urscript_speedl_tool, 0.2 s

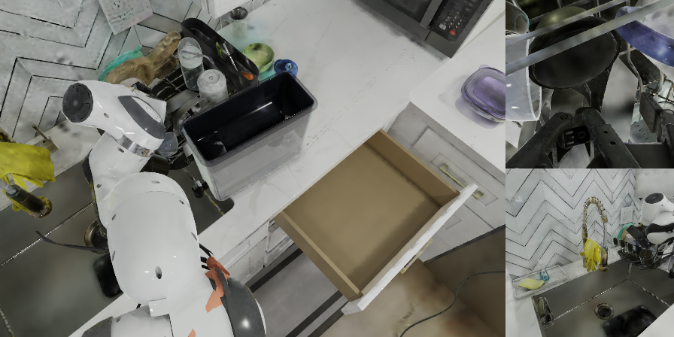R -242 754 557, 18 81 56, -50 -42 76, 43. Camera 1118, 0 89 45, 100 0 0

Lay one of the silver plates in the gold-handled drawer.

speedl(in_tool([0.000, 0.001, -0.002, -0.02, 0.01, -0.01]), a=5)
rq_move(246)
